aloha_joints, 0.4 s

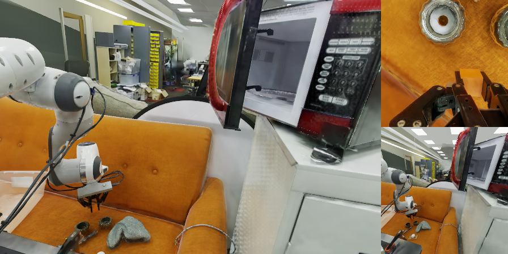R joints 4 78 6 -89 -28 165 -11, 559 116 55, 0 -2 -100, -67 75 -2, 25. Camera -122 -457 794, 92 18 -34, 22 -97 8
[0.065, 1.369, 0.100, -1.550, -0.490, 2.888, -0.188, 0.29]

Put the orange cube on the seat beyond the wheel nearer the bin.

[0.040, 1.540, 0.141, -1.345, -0.488, 2.847, -0.259, 0.00]
